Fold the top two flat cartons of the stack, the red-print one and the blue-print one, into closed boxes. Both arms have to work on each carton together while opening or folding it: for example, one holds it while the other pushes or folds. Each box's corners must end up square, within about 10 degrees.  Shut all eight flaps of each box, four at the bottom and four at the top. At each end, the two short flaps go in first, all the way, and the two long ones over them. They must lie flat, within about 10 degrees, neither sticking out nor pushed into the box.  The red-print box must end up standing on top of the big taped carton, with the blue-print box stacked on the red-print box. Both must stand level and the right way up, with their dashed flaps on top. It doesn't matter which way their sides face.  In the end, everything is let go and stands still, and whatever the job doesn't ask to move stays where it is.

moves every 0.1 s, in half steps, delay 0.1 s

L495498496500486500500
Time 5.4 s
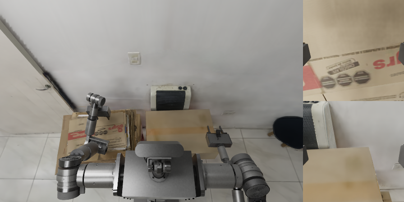C559 R609803375502534594600502497080e616781223 L402805394500600499600499497080e394782338

R498504499 L492494494500470500500
R498504499 L486490492500454500495
L481488488503442499495
L482488486503438499494
L480486485501436498495
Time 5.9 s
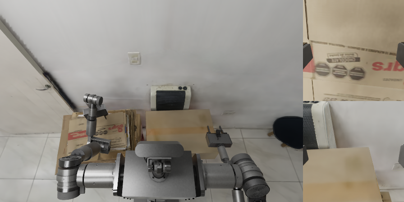C559 R609803375502534594600502497080e616781223 L396803391500600499591501542074e399783337

L480486487501436498495
L481486488503436499500
L481486488503436499494
L480486487501436498495
L480486487500436500495
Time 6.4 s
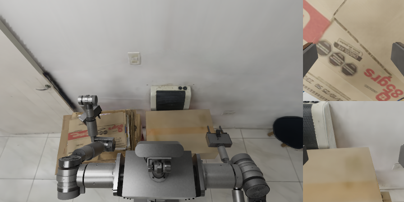C559 R609803375502534594600502497080e616781223 L389800385500600498548501588066e407782338

L479486489502436501496
L479486489503438499494
L481486489503438499495
L488488493503452499500
L491490496503466499500
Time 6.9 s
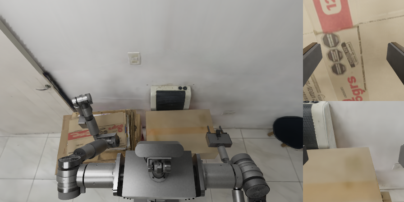C559 R609803375502534594600502497080e616781223 L383797381500600499493501600059e413780340

L496494500501482498500
L500498504
L502498505
hold
hold
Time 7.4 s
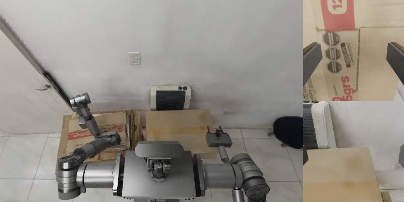C559 R609803375502534594600502497080e616781223 L382796381501600499484501599058e414778342

hold
L502514520497500501493
L501528538496500500493
L504544556492500499489
L503556573488500497490
L504560576488500497488
L505560574487500499491
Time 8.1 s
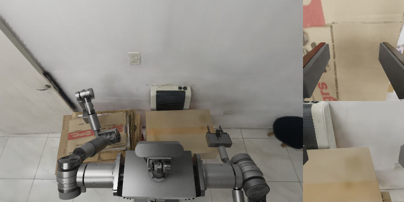C559 R609803375502534594600502497080e616781223 L384809397502600491484509598038e414775345

L501556557489500500494
L497548542494500499500
L496536524
L496524514
L499512506
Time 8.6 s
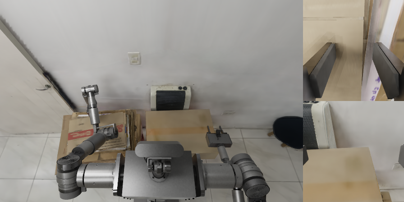C559 R609803375502534594600502497080e616781223 L383820408502599487484514598033e411771349

Le488504497
Le488504497
hold
hold
hold
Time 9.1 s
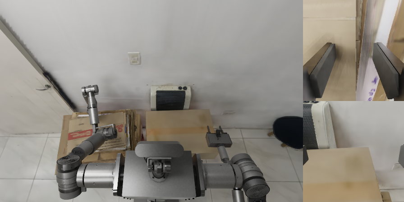C559 R609803375502534594600502497080e616781223 L383821408502599487484513598033e410772349

L500502500
L499504502
L500506500
L500504500
L500500500
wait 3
L501498494
L501498487
L505500478
L507500470
L508500462
L508500456e497530466
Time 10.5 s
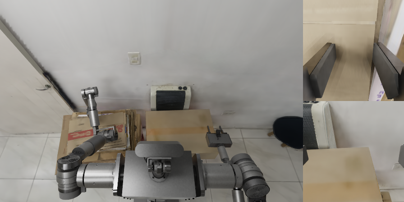C559 R609803375502534594600502497080e616781223 L384821402502599487483513598033e411776345

L509502454e496532465
L507504453
L507502455
L508502456
L506502466
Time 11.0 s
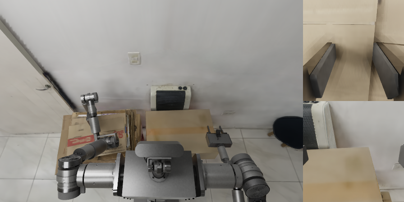C559 R609803375502534594600502497080e616781223 L385820390502599487483513598033e412782337

L507502475
L504502486e492510488
L502502496e490506493
hold
hold
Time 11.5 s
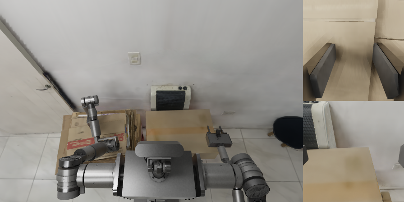C559 R609803375502534594600502497080e616781223 L387821387502599487484513598033e412785334

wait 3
L498488510508500501500
L497478521516500503500
L499472543531504503500
L499470563544506504500
L501476577557508505505
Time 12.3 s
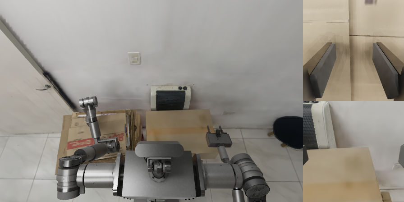C559 R609803375502534594600502497080e616781223 L385815396499600509485491598033e412787329

L504484587563510506505e489544425
L503488584563510506500e477548407
L498490580562514508500
L489494550556524501500
L480496522551530498500
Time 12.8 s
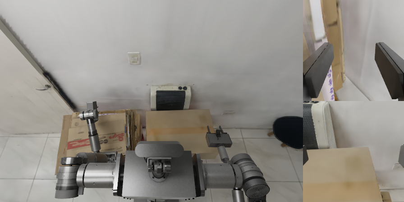C559 R609803375502534594600502497080e616781223 L387809420504575566500434575037e406796308

L458492482541540496500
L454490451534550493500e342500383
L454486425532548492500
L466482407529546489500
L485482389526542485500
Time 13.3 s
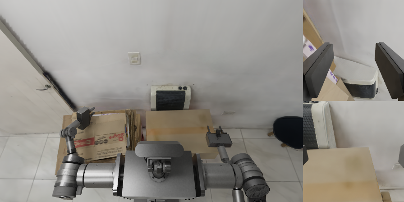C559 R609803375502534594600502497080e616781223 L381803408543544579519410539037e381797280

L496480380525536483500e462476412
L503478379526532481500e497486433
L511474380527532479500
L510482382521516483500
L510488382517500486500
